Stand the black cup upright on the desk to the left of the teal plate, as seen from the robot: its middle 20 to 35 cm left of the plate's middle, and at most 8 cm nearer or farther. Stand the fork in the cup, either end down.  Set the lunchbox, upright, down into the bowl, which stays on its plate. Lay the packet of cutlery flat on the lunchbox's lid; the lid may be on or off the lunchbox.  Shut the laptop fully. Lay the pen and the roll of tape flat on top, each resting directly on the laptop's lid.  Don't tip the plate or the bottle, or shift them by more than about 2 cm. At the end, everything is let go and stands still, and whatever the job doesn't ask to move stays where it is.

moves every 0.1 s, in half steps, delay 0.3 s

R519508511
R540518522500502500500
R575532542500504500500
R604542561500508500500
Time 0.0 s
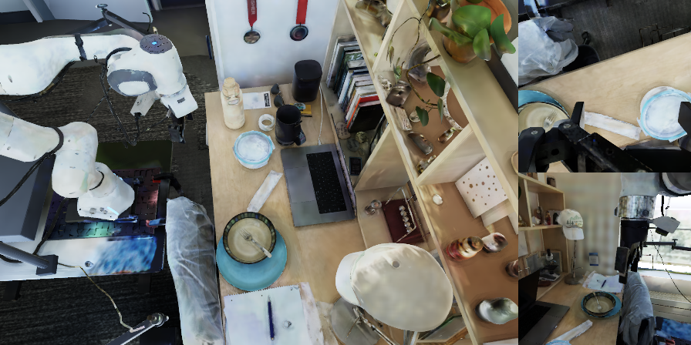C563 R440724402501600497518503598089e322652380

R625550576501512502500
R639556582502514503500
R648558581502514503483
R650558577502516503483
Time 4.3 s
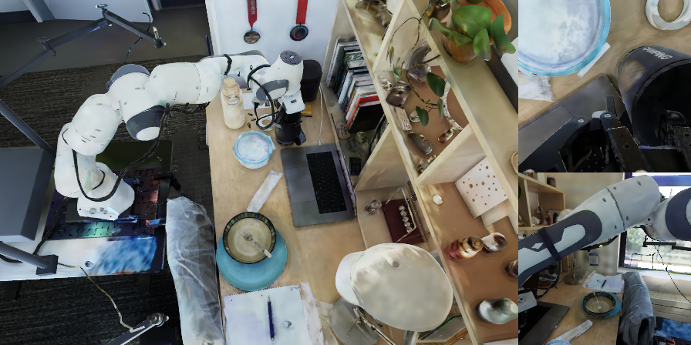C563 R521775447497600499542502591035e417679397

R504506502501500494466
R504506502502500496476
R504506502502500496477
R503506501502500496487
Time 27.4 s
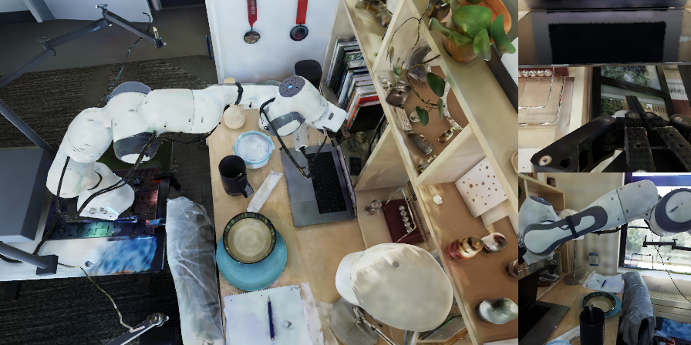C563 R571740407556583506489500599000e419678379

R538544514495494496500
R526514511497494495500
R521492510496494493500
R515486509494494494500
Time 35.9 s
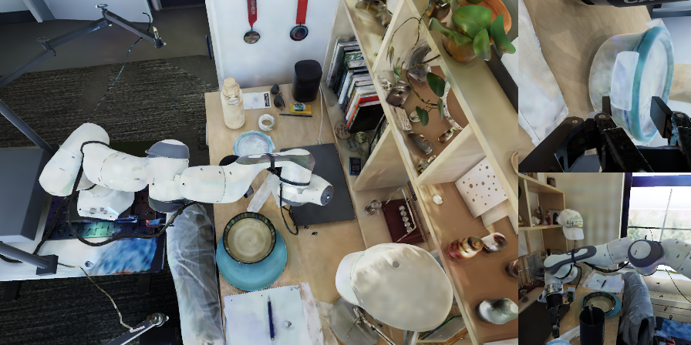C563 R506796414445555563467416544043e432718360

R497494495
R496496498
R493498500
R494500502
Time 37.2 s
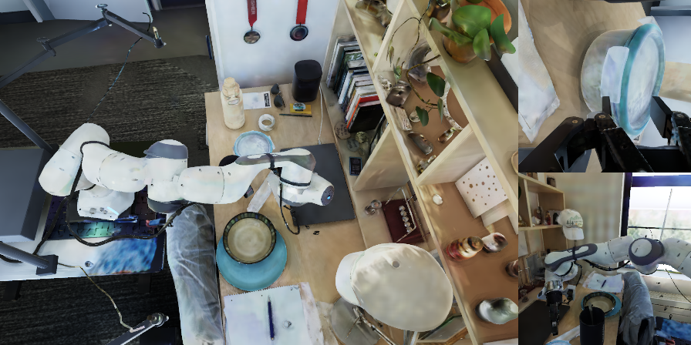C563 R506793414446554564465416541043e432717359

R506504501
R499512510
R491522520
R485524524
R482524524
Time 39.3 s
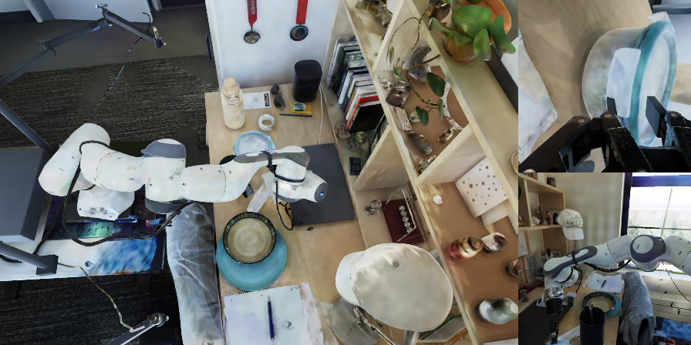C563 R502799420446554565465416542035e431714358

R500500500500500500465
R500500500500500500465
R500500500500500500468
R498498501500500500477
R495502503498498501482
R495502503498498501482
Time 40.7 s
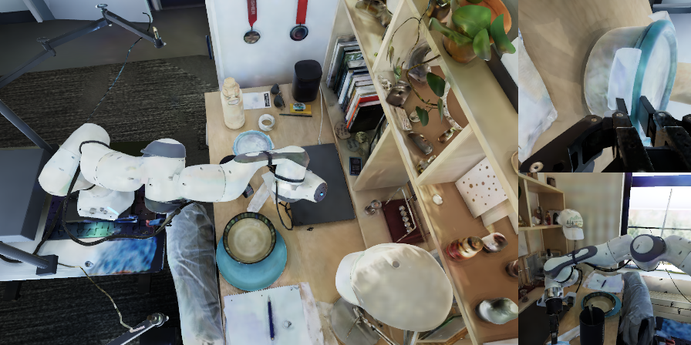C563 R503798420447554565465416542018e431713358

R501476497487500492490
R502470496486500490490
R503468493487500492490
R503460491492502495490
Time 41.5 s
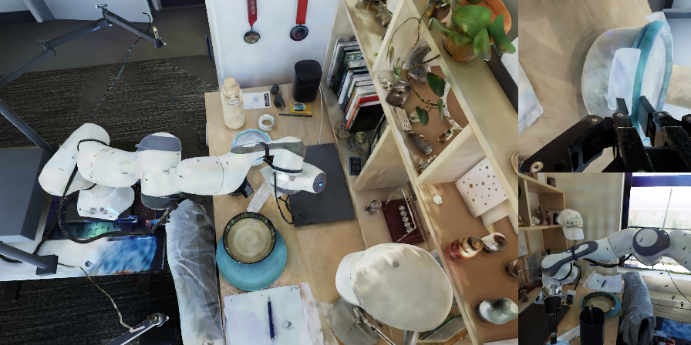C563 R501795422447559561461419544017e430707359

R508452487506506506490
R511458491506506506490
R512462492506506506490
R509466496506506506490
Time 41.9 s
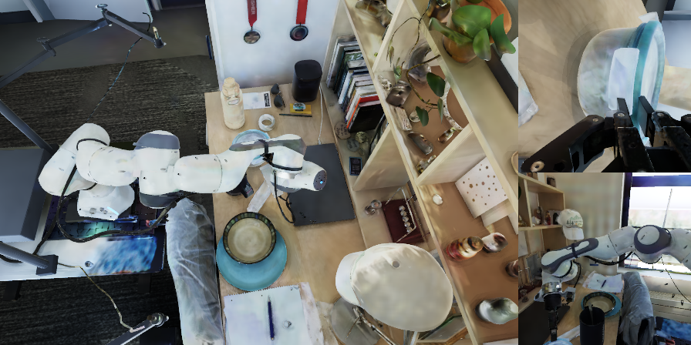C563 R501792421447560560460420545016e429705359

R509468499506506506490
R507478500505504504490
R507488500
R507496500
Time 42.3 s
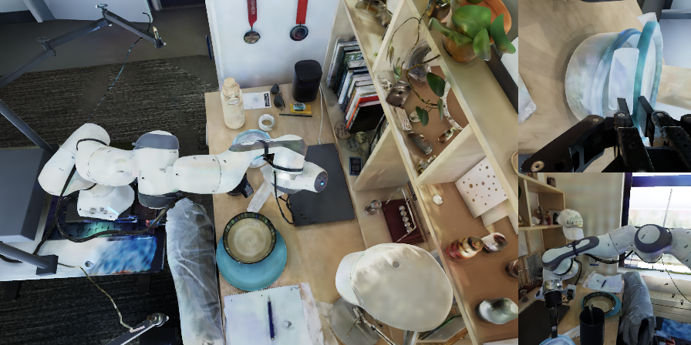C563 R501789420447559561462419545015e429704358

R507500500
R506504501
R504506502
R503506501
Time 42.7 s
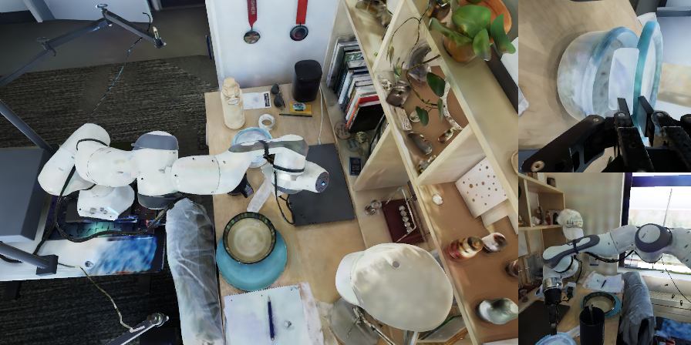C563 R502786420447558562463418544015e428704358

R501504502
hold
hold
hold
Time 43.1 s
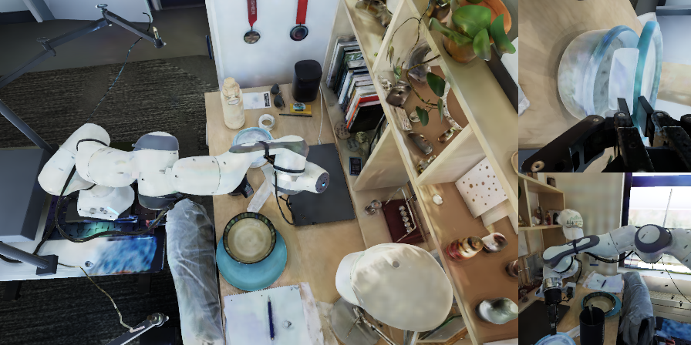C563 R502787420447557563463418544015e429704358

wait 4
R502478496497504499490
R507454496496508498490
R533432485491522494490
R556416473486534490490
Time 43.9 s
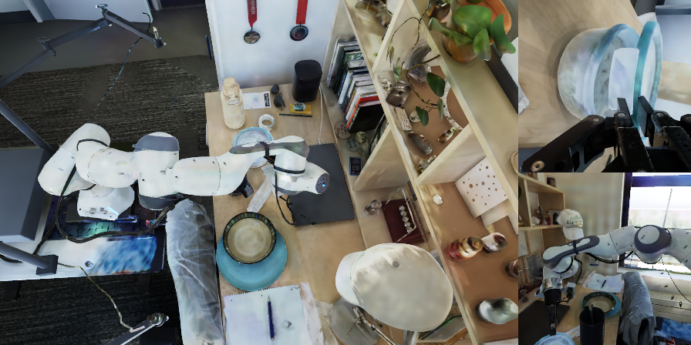C563 R503787420447557563464418544015e429704358

R579426463482548490490
R589442457480556491490
R589472457483562492490
R589494457487564494490
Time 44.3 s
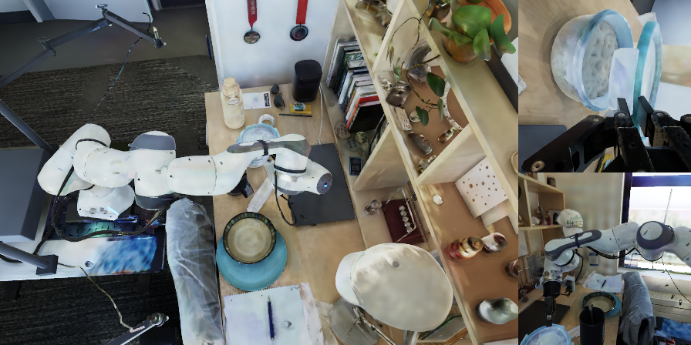C563 R509777418455559567467419549015e427701356

R583526456491566497490
R579546453494566499490
R567574457498566501490
R558592460501564502490
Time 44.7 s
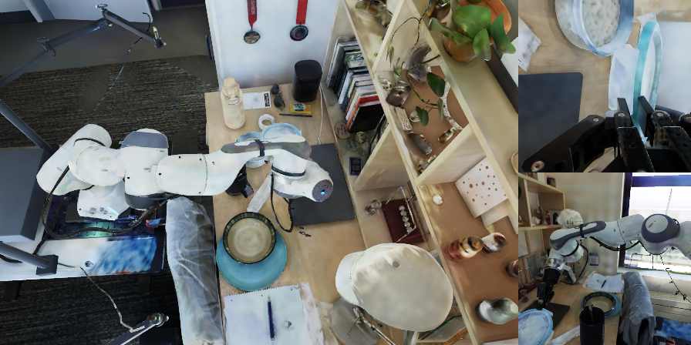C563 R525770413480563575482423561015e424695353

R541606468504558502490
R531614475507550503490
R519608481504536502490
R511600484502524499490
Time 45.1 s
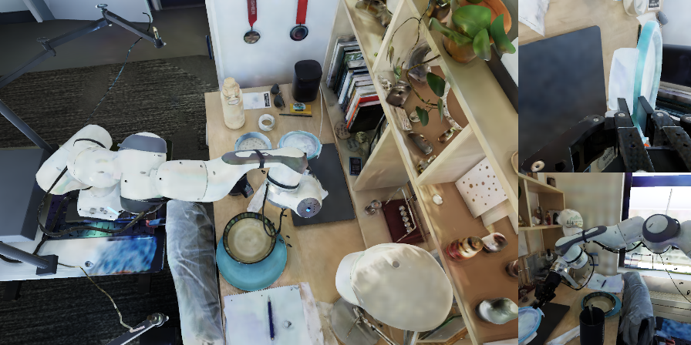C563 R538779407505561579503421561015e423695350

R504578488498514497490
R503564491497506495490
R500550493494502494490
R502542492494502494490
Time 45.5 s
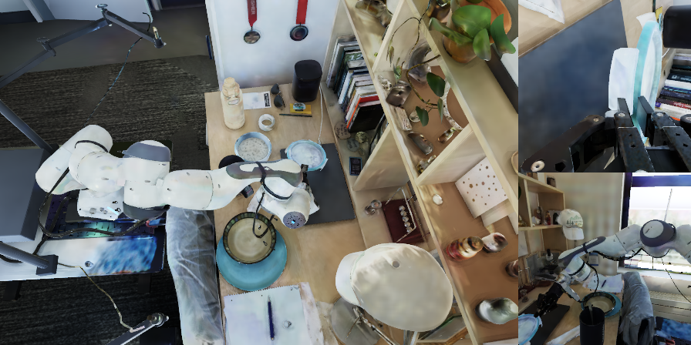C563 R541794405518558580516418555015e424700348

R505536490493502493490
R507532488493502493490
R507528488493500493490
R507526488493500493490
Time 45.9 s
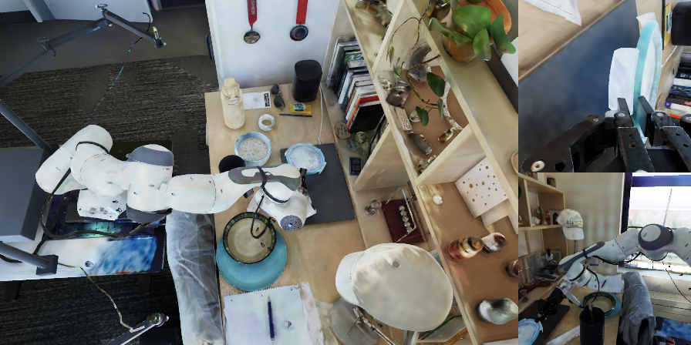C563 R541800406519557580518418554015e424704347

R507522488493500493514
R507520488493500493509
R506518491493500493509
R506518491493500493500
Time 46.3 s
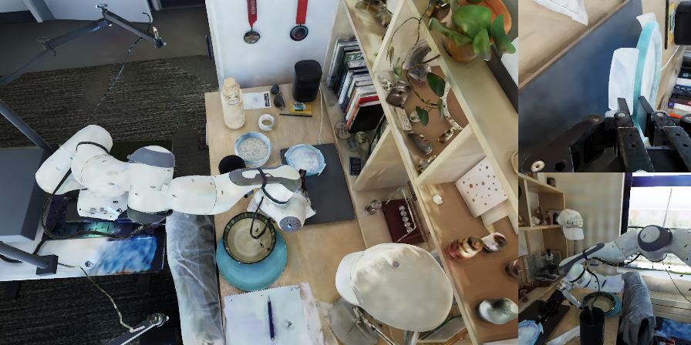C563 R541802405519557580518418554015e425705347

R506518491493500493500
R506518491493500493500
R505516492494500494500
R502514496495500496500
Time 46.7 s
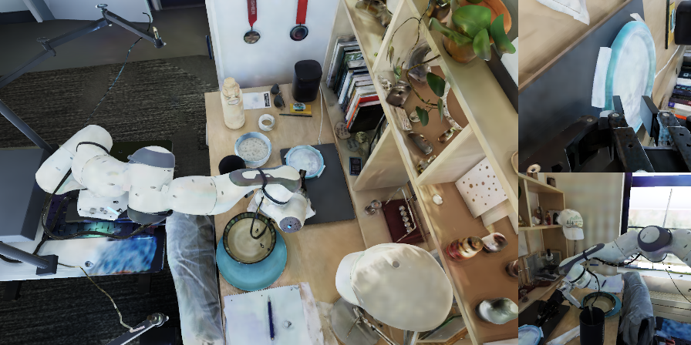C563 R541802405519557580518418554024e425705347

R500508500
hold
hold
hold
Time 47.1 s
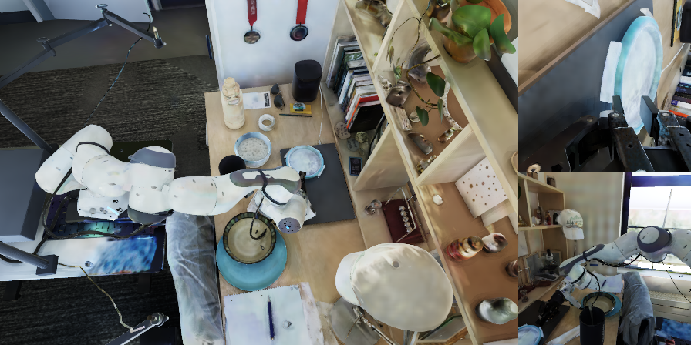C563 R542804404521558579515418556024e425706347

hold
R498498497
R499498498
R497496499
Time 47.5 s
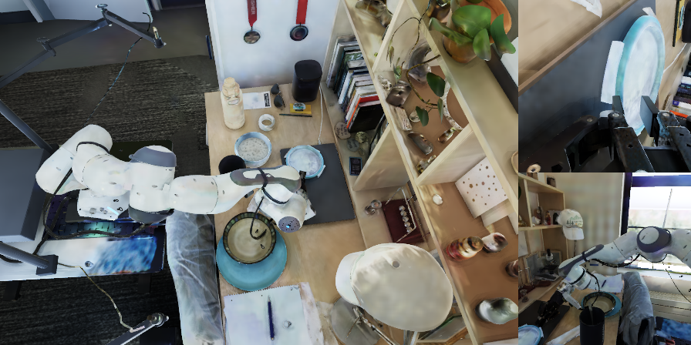C563 R542805404521558578515419556024e425706348

R497496499
R497496499
R497496499
R497496499
R497496499
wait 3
R496500500
R496500500
R491492482
R483484463500500504500
R480462473497504509500
R474444493493506514500
R467424533481510526500
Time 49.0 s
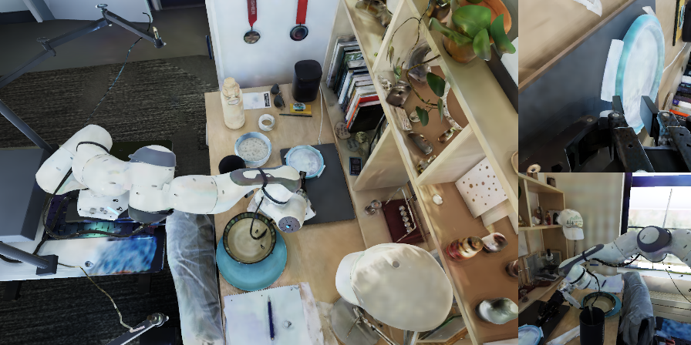C563 R542804403522559578515419557024e425705348

R460414567469514537500
R446422592456522545500
R433434603442528550500
R423454602434532550508
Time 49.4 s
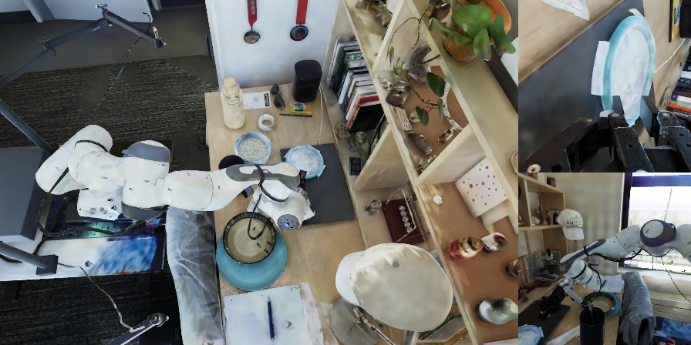C563 R540797402521562575522422558024e423697350

R419468593432536546508
R417482582433538541511
R417492578434540538500
R409502580433540536507
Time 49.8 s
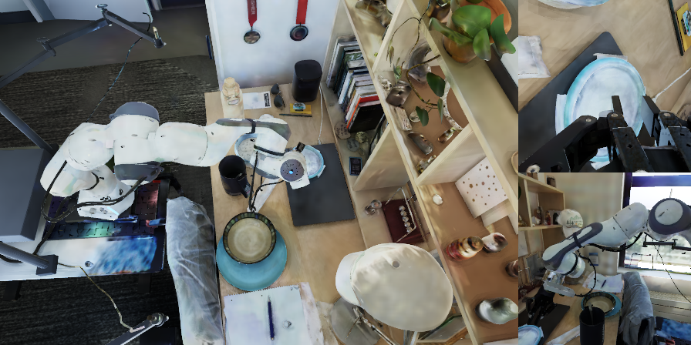C563 R532786420510582556547447570029e419680369

R408508586430542536500
R411528584436538530500
R423544581439534523500
R450562551450526515500
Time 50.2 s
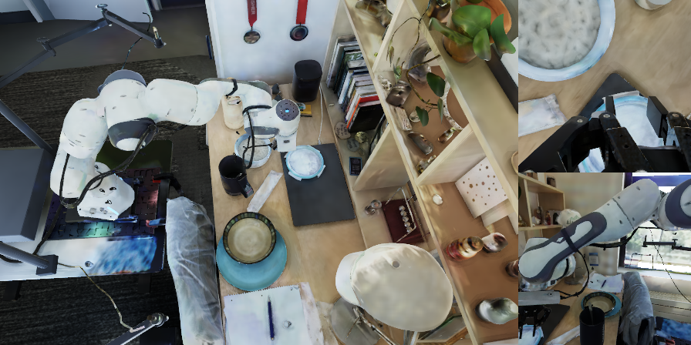C563 R519783434500597526568481571038e413672388

R475576528462518511500
R500566507476510506500
R513548499483504504500
R518530498488502503500
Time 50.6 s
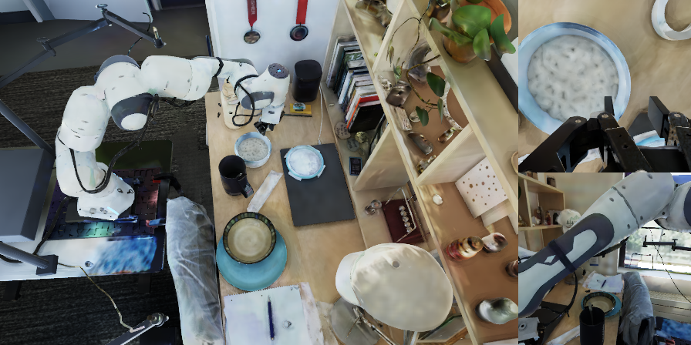C563 R505786446490600500580508560039e410672401

R516518502489500502500
R513514508491500501500
R511516510491498501500
R510516512493498500500
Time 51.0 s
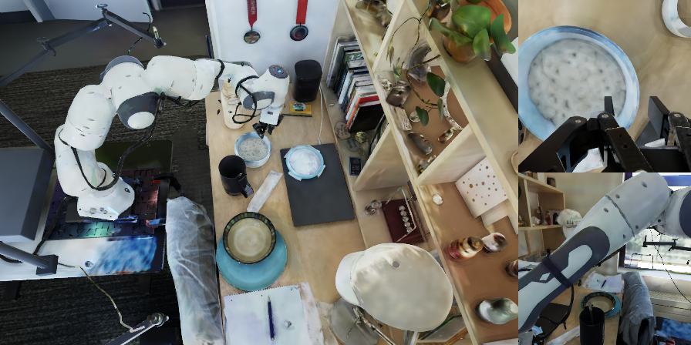C563 R504791445488599496582512557039e412676404

R510512512
R508504509
R506498506
R503494501
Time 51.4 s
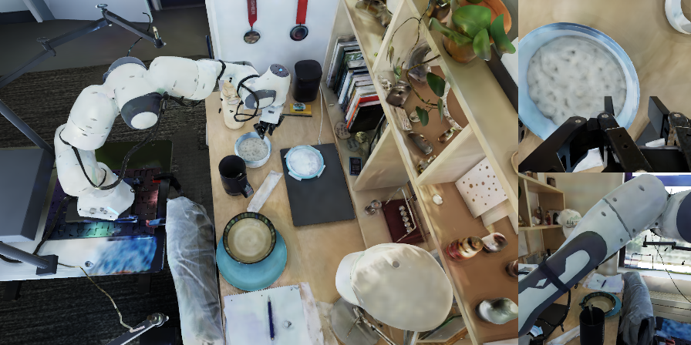C563 R505793446488599492581515556039e414677405

R499494498
R496496498
R494498499
R494498499
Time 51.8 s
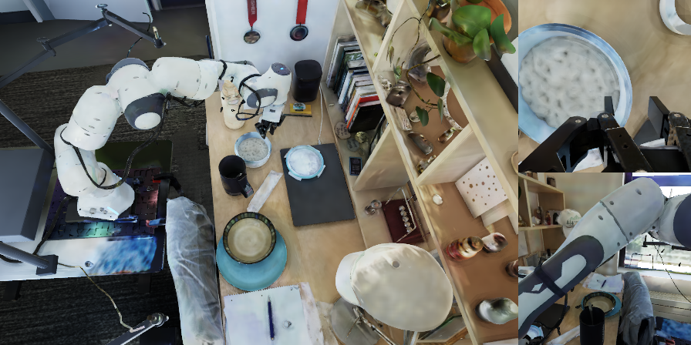C563 R506794447488599491581515556039e415679406

R495498496
R495498496
R495498496
R495498496
R494498499
R494498499
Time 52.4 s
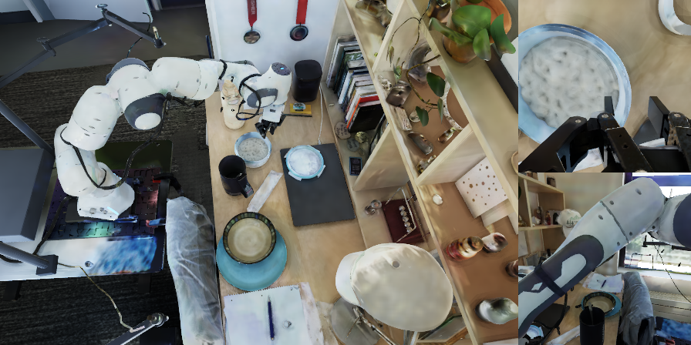C563 R506794447488599491581515556039e415679405

R494498499
R496498498
R496498498
hold
hold
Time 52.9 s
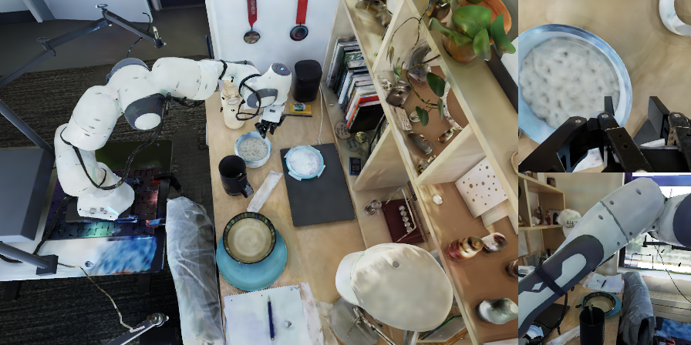C563 R506794447488599491581515556039e415679405

hold
hold
hold
hold
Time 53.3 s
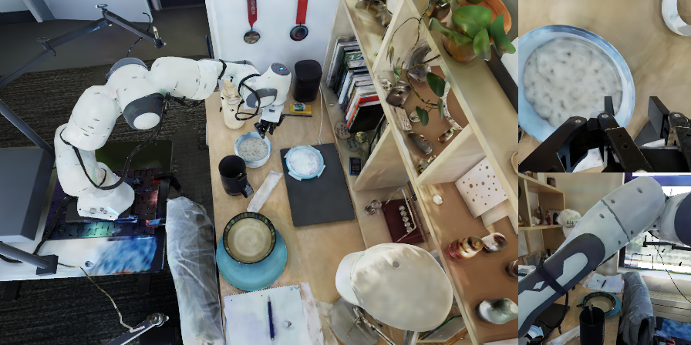C563 R505793447488599491581515556039e414678405

R504516500
R505532497
R505542497
R508548497
R510546501
R513542501
R514534503
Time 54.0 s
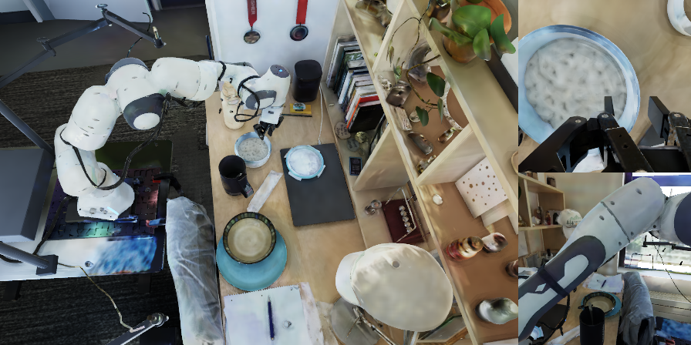C563 R504796446487599491581516556039e414679405

R514530503
R514526503
R514524503
R514520503501500497489
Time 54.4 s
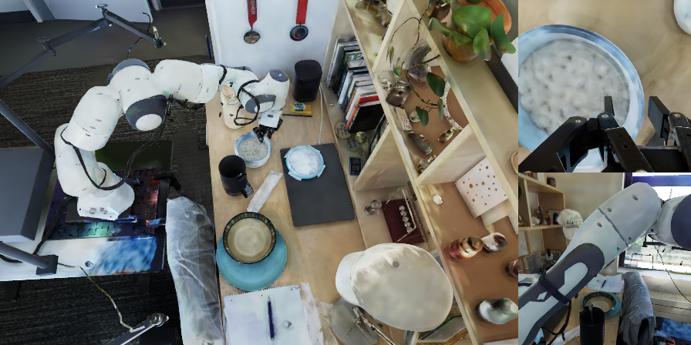C563 R504800445487599491581516556039e415680405

R514518503501500497489
R514516503501500497491
R514516503
R513514501
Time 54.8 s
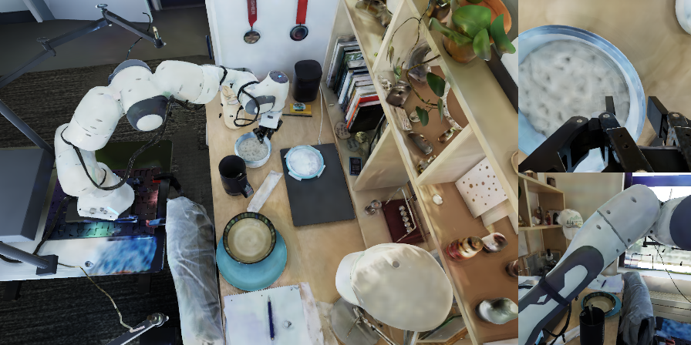C563 R503801445487599491581516556033e416680405

R512510500
R510504501
R508498502
R507496503
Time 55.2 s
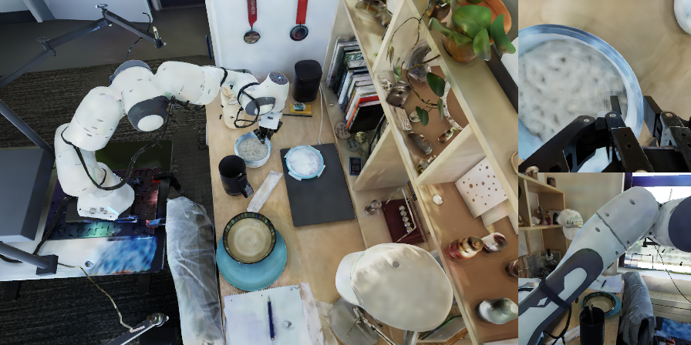C563 R504803445487599491581515557028e416681405

R504496502
R501498502500500500471
R498500501501500502471
R497500499499500503474
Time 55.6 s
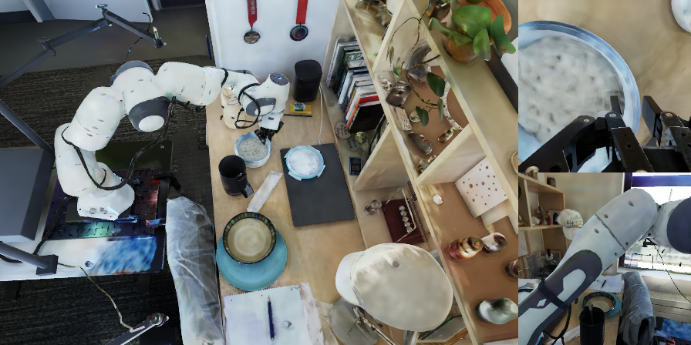C563 R505803445488599492581514556028e417682406

R497500499499500503484
R498500501501500502487
R498500501501500502487
R498500501501500502487
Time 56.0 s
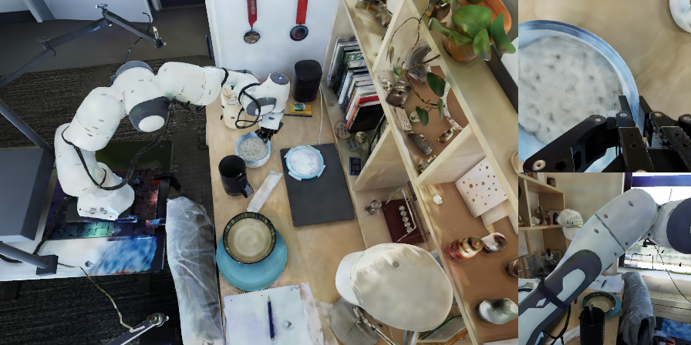C563 R505803446488599492581514556013e417682406

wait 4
R498482501
R498462501
R498436501
R498412501
R498404501
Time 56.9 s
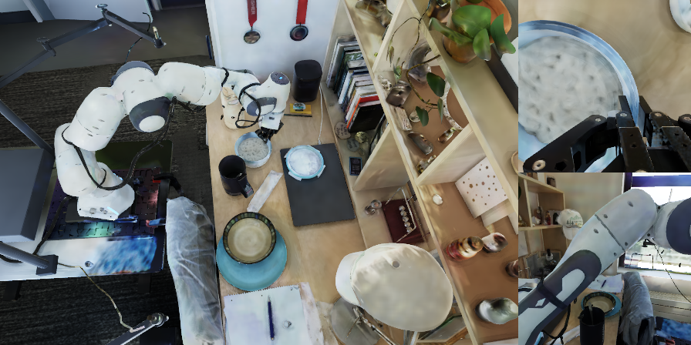C563 R505803446488599491581515556013e417682406

R494402499
R489420498
R487440499
R486454497
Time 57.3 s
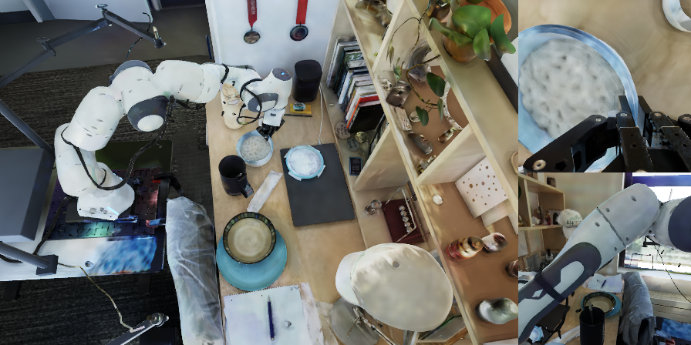C563 R507797446488599491581515556012e416681405

R486462497
R486464497
R486464497
R487466499
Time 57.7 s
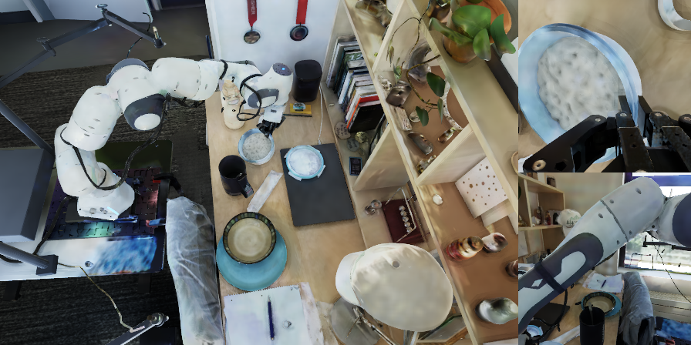C563 R507793446488599492581515556013e415679405

R489474498
R489486498
R489496498
R492504498
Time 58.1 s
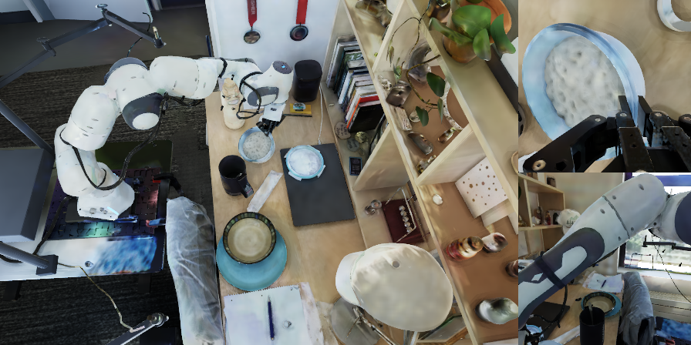C563 R507789446488599492581515556013e414678404

R497506499
R501504502
R505502504
R508500505
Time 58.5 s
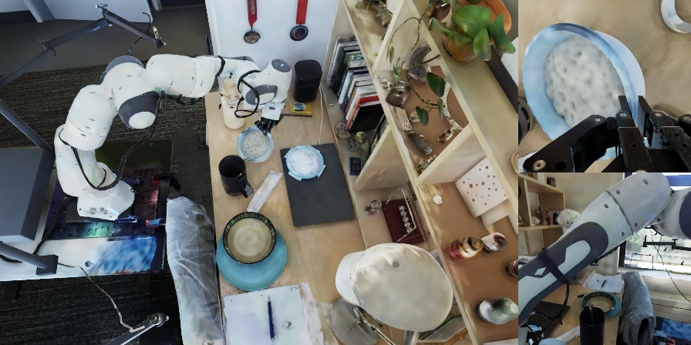C563 R505788445487599492581515556013e412676404

R508500505
R508500505
R508500505
R507500503
R507500503
R504500502
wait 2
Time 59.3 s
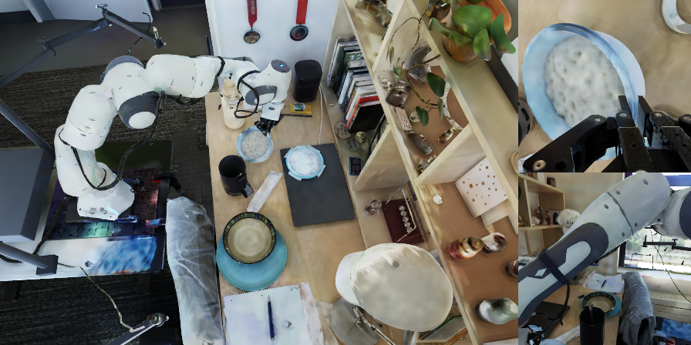C563 R505788445487599492581515557013e412676404

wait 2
R502474499
R502446499
R498398494
R490360488
R476330475
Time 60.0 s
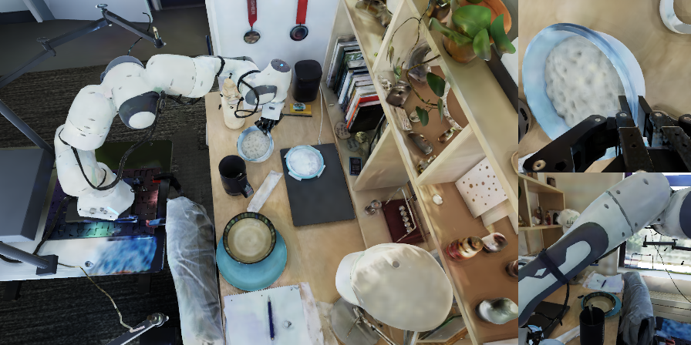C563 R505787446488599492581514557013e412675404

R467318467
R455322448
R444332436
R430358410495498508490
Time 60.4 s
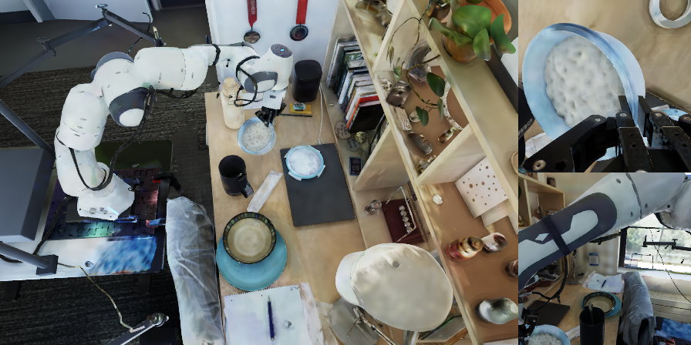C563 R506768445490599492582513556013e407670402

R415380391495500510490
R400418367493500514490
R391446349491500515490
R400474331489500516490
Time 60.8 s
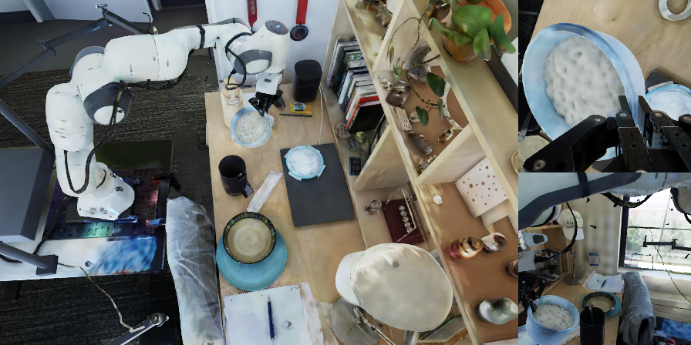C563 R500742436489599492581514556013e397660396

R413492321488498518490
R440514312485498517490
R465528310483498518490
R497546316483498518490
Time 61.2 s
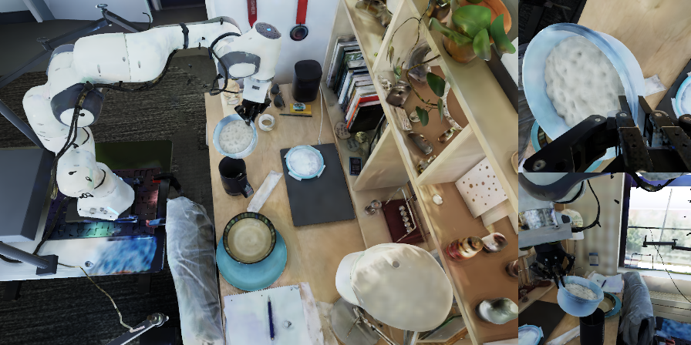C563 R488732415482598489581521555013e387653389

R521556322484498520490
R544570333483496521490
R563582343481496522490
R577600357480496520490
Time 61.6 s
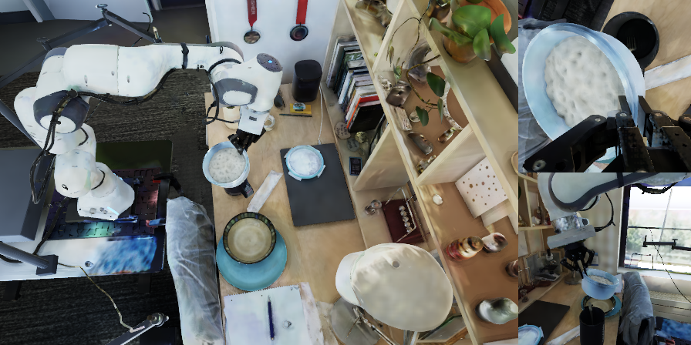C563 R484735388475596485579529554013e384652384

R583614367480496520490
R580632384481496519490
R573646396482496516490
R560654416482496516490
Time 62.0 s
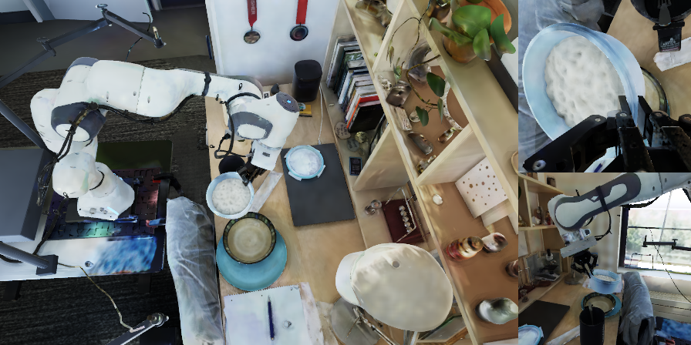C563 R489747366466592480576539552013e396657382

R549654432483494514490
R536634453484494513490
R528612465485494510490
R522582471487496506490
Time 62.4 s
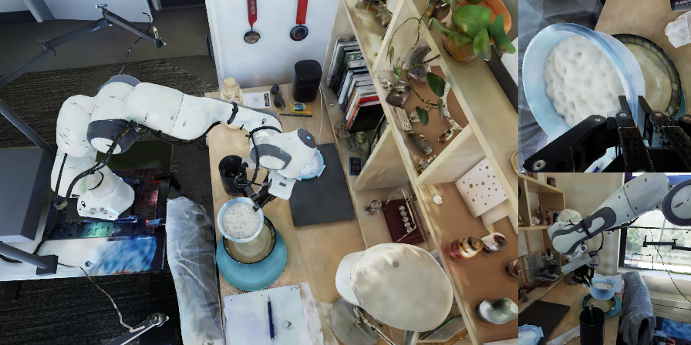C563 R497770353459588476573547550013e411670380

R517560475488496503490
R514542474488498503490
R510532475488498503490
R507526474487498501490
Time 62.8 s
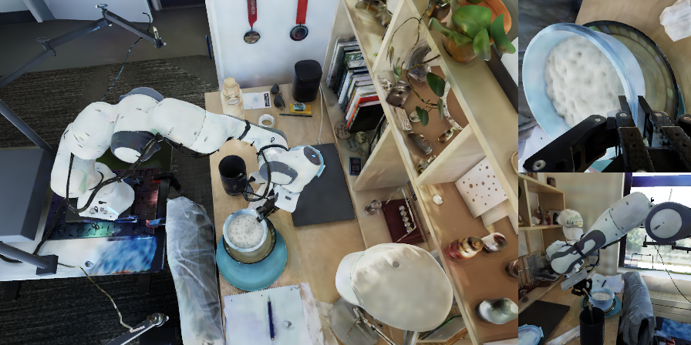C563 R499788351456586474570551550013e420680380

R506522477488498500490
R505518475487498501490
R504514476487500501490
R502512477488500503490
